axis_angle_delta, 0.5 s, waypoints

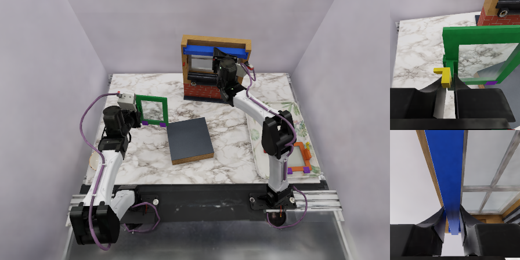R 587 -67 328, 100 -10 1, 1 0 -100, 21. L 340 286 215, 93 -16 -33, -17 -99 1, 12. Camera -167 47 949, 50 -1 -87, -2 -100 0

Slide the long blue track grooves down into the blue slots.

right position: 0.8 -0.1 0.0; rotation: -0.14 -0.53 -0.83 1.1; gripper: 0.1
left position: -0.1 0.0 0.0; rotation: -0.74 0.63 0.24 0.5; gripper: 0.0
